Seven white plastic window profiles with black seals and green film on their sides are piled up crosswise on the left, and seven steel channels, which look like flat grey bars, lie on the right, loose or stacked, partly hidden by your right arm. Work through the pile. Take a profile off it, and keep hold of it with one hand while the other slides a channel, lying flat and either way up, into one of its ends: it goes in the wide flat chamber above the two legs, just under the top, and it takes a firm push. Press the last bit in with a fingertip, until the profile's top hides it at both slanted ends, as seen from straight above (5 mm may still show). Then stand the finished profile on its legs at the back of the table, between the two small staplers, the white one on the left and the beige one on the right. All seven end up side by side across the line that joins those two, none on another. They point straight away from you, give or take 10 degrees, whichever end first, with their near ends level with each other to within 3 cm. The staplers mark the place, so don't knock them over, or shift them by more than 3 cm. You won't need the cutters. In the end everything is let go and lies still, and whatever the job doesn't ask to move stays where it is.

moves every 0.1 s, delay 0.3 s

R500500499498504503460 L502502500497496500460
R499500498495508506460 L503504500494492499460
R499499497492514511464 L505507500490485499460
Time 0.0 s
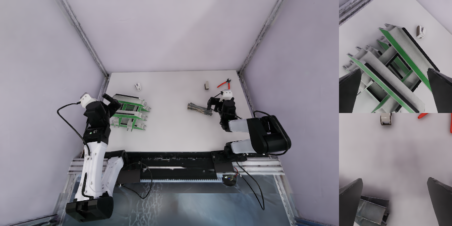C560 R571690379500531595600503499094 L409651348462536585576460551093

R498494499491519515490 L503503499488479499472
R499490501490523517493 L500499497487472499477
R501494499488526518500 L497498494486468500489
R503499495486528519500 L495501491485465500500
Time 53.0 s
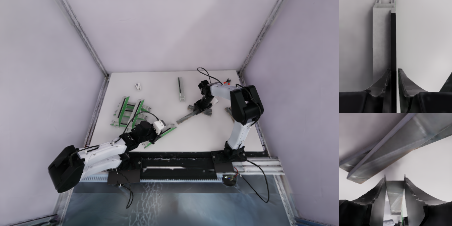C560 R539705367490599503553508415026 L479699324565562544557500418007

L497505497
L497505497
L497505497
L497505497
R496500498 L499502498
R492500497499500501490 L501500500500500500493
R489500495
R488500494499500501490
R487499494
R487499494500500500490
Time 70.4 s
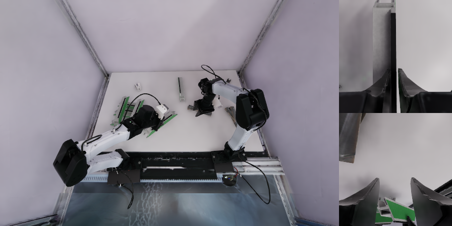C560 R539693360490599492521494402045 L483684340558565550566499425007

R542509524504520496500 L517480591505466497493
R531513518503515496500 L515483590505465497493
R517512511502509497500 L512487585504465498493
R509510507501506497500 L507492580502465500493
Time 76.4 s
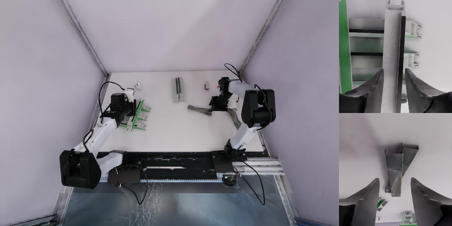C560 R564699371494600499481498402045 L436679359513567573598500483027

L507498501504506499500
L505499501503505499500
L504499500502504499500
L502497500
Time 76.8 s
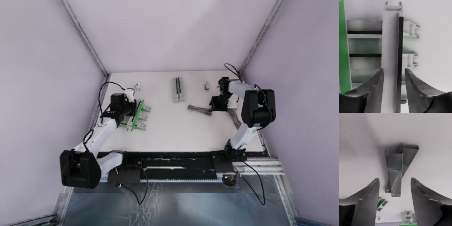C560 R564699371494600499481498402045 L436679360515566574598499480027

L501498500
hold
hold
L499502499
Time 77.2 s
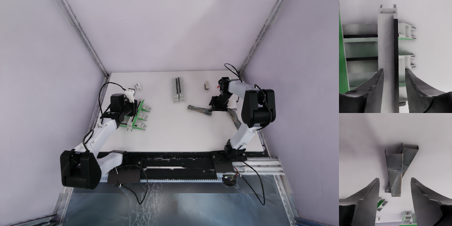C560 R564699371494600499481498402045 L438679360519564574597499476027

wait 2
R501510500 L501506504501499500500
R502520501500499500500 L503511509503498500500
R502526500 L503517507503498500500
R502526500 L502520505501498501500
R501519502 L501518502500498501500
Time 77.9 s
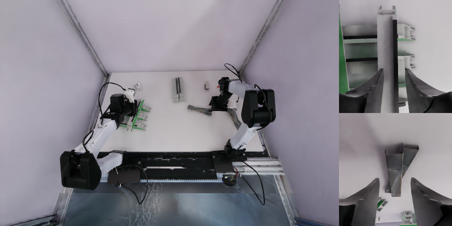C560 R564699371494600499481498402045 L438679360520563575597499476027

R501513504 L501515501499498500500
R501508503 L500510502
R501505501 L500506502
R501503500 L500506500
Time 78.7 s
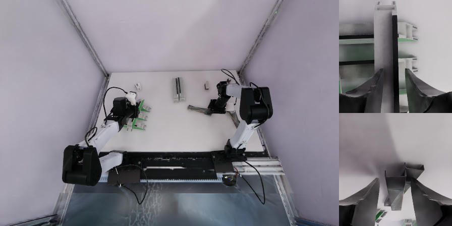C560 R564708371494600499482498402045 L438686361520562576597499476027

L500506497497499500500
L500506496497499500500
L500506496497499500500
L500506496497499500500
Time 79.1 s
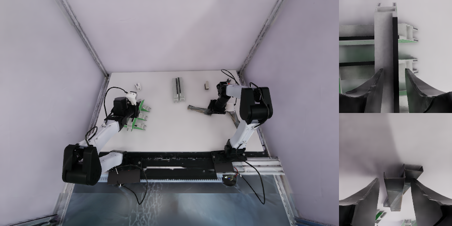C560 R564708371494600499483498402045 L438686361519562577597500476027

L500506496497500500500
L500506495497500500500
R500500500500500500460 L500506495497500500472
R500500500500500500460 L500506495497500500472
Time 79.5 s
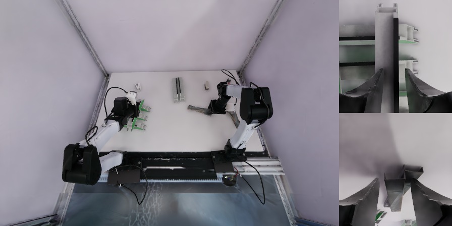C560 R565708371494600499482498402045 L438686362518562577597500477027

R500500500500500500468 L501506495497501500483
R500500500500500500475 L499506495497501500494
R500500500500500500475 L499506495497501500494
R500500500500500500475 L499506495497500500493
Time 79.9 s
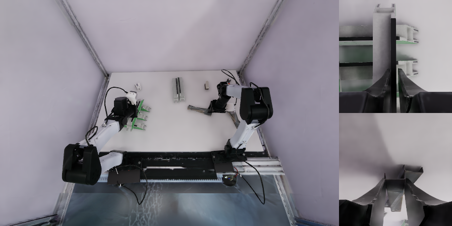C560 R565708371494600499483498402026 L438686362518561577597500478007

R500488500 L500496495497501500493
R500477500 L500486495497501500493
R499469501 L500478496
R499461503 L500471498
R499465505503500500490 L501473501
R500473503503500500490 L501475505504501500493
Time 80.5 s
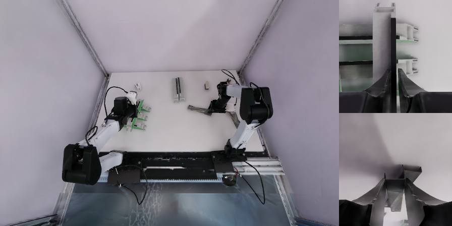C560 R565708370494600498482497402026 L438686361517564575597500478007

R500483501 L502475509507501499493
R500487501 L502475512509501499493
R500487503 L502475514510501499493
R500487504 L502474514510501499493
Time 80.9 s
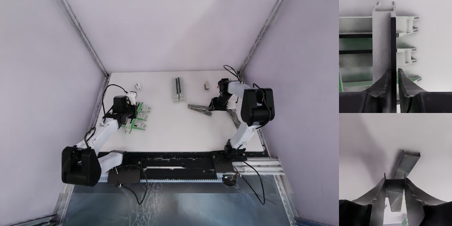C560 R565702371494600498482497402026 L438685357517570569597499478007

R500487504503500500490 L502475514510501499493
R500490505 L502475514510501499493
R500495503 L502476515510501499493
L502479514510501499493
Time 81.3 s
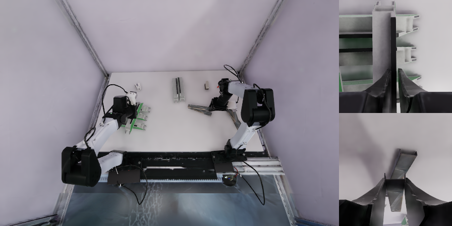C560 R565700371494600499482497402026 L438685357517571569597499478007

L502485512508500499493
L501491509506500499493
L501495506503500500493
L500498504
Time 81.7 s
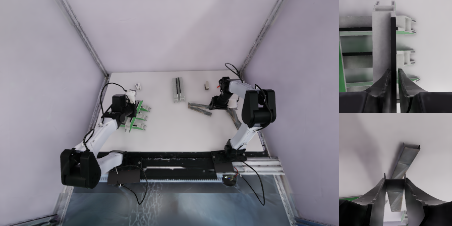C560 R565698371493600500482499402026 L438680359517567573597499477007

hold
hold
hold
hold
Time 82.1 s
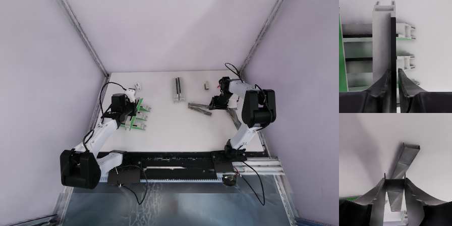C560 R565698371493600500482499402026 L438679360518564574597499477007

hold
L499502500
L499502499
L499502499
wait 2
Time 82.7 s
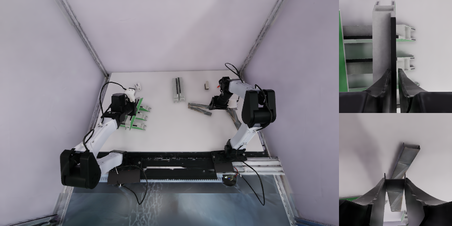C560 R565698371493600500482499402026 L438679361518564575597499477007

L511504487498508500493
L523507474496516500493
L536508461496523500493
L545508451496529500493
L549512444495531500493
L547517442494531501493
L547518443494530501493
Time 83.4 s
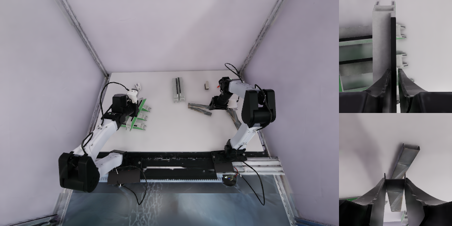C560 R565698371494600500482499402026 L444677357527563573594500466007

L546517445495530501493
L544514452498527501493
L542511459500524500493
R495499500501494500490 L535519468501517499493
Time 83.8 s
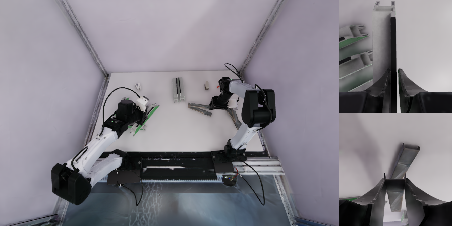C560 R565698371494600500482499402026 L462675342551562560577500436007

R490499500502488500490 L528524476501511498493
R482499500503479501490 L520532485502505498493
R475498501504473501490 L515533492502500497493
R469497502505468501490 L511538492501498498493
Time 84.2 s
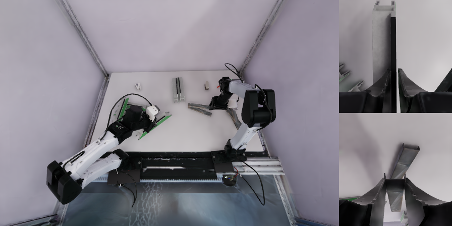C560 R565698371494600500484499401026 L474676332563560548560500420007

R467496502505466501490 L508542490499498499493
R467496502506465502490 L505537492
R468497501506465502490 L503530495
R468499499505467502490 L501522500501497498493
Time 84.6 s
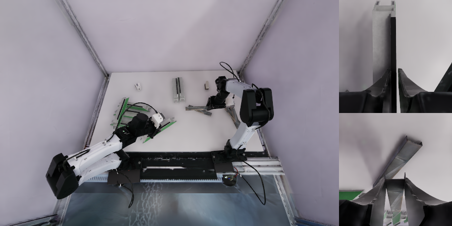C560 R559698371493600500507501400026 L479686327567560545555501417007

R468501498504470502490 L500519501501497498493
R467507493503477503490 L495524497499498501493
R467513488503484503490 L491529493496498503493
R468517485502491503490 L490524491496498504493
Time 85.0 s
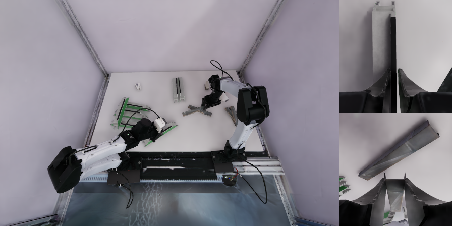C560 R551698372493600502537505407026 L481694325567560544555501416007

R470521481501495502490 L489516491496498504493
R478515486 L490512492496498503493
R485509493 L490512492496498503493
R491504498 L491512493497498503493
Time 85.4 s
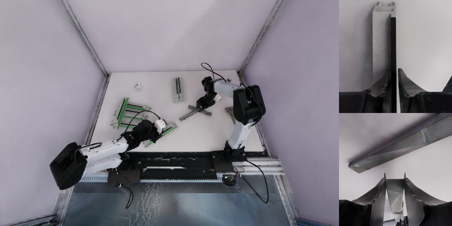C560 R543702369492600503552507415026 L481698325566561544555500416007

R494503497 L491511493497498503493
R495504495 L491511494497497502493
R495504494 L491511494497498502493
R496503494 L492510494497498502493
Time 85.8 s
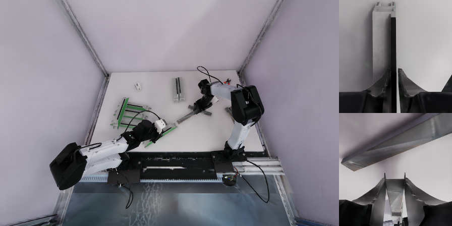C560 R539704368491599505554509416026 L481698325566562543555500416007

R496501496 L493510494497499502493
R497500498 L494509495497499503493
L495508496497499502493
L496507496498499502493
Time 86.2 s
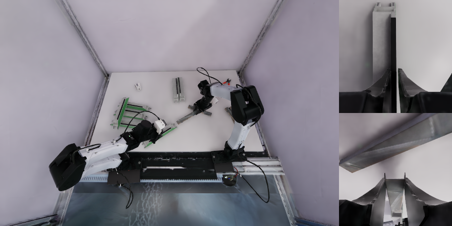C560 R539705367491600504553508415026 L480699324565562544556500417007

L497506496
L497506496
L497506496498500502493
L497506497498500502493
